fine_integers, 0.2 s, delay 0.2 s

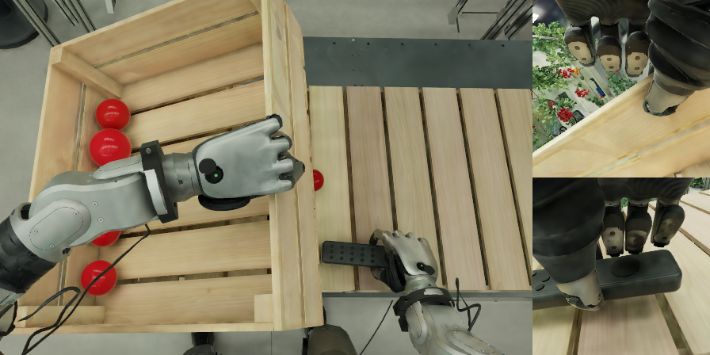R 182 -232 313, 3 25 -97, -97 24 3, 34, tips -8 -81 135, -10 -131 139, 3 -89 86, 15 -87 85, 32 -94 83. L 287 -74 553, 36 -45 -82, -13 -89 44, 7, tips 2 89 130, 0 111 132, 9 87 86, 22 90 85, 38 96 78. Camera 138 -24 986, 29 -7 -95, -15 -99 3
18165,-23196,31262,-18176,23241,2577,3428,-835,-8076,13522,-999,-13122,13918,289,-8863,8616,1537,-8750,8519,3239,-9385,8306,28671,-7355,55269,26169,-560,5288,734,217,8943,12955,45,11120,13205,863,8741,8610,2224,9018,8471,3753,9595,7806

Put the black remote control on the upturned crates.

17551,-27916,30982,-18099,23121,2555,0,-839,-8066,13525,-1004,-13148,13919,288,-8864,8611,1537,-8750,8518,3239,-9385,8306,28683,-7345,55273,26181,-551,5297,0,211,8932,12962,42,11172,13230,864,8741,8612,2224,9018,8473,3753,9595,7807
